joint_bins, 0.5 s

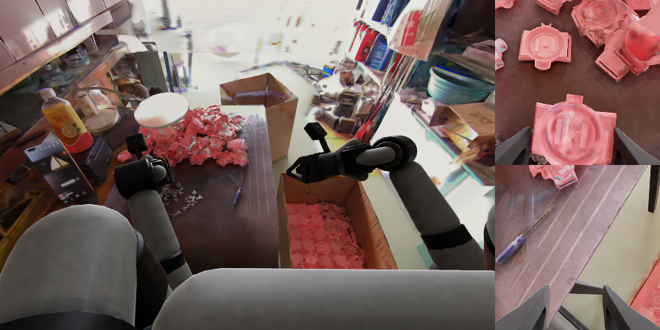R joints 3 33 -5 -136 57 74 1, 473 -74 478, 41 60 -68, 54 -77 -35, 37. L joints 19 -7 18 -143 -10 79 -10, 486 324 440, 68 21 -71, 37 -93 8, 59. Torso joints 455. Base. Camera 62 57 928, 69 0 -72, 1 -100 1

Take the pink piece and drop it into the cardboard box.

109 124 104 146 139 120 120 107 174 197 116 107 233 51 162 85 128 128 128 128
